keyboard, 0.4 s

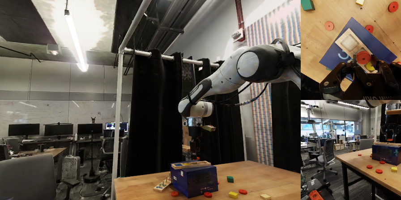R 250 201 863, -3 100 -1, -52 -3 -86, 37. Camera 370, 0 -15 99, 100 3 0

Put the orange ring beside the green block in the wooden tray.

> a2 f7 s1 x37
